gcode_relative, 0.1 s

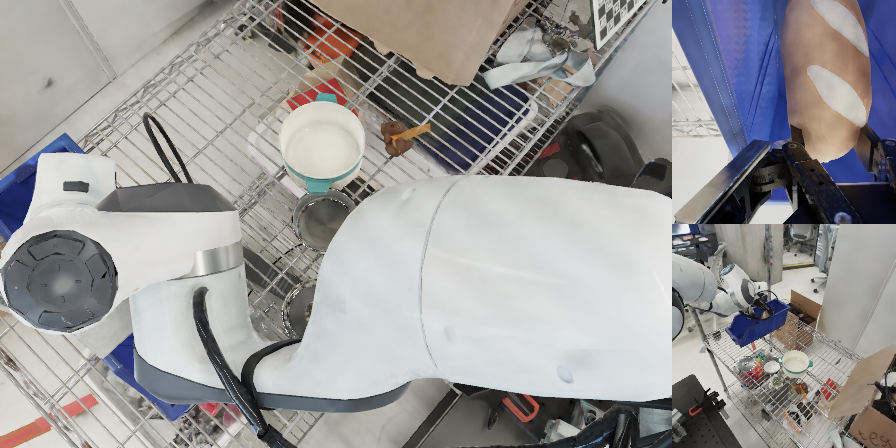R 801 388 115, 56 -1 -83, -1 100 -2, 42. Camera 417 325 748, 25 -24 -94, -70 -71 0

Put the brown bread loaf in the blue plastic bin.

G91 G1 X0.0 Y0.0 Z0.0 A0.0 B-0.1 C0.0 S3.0
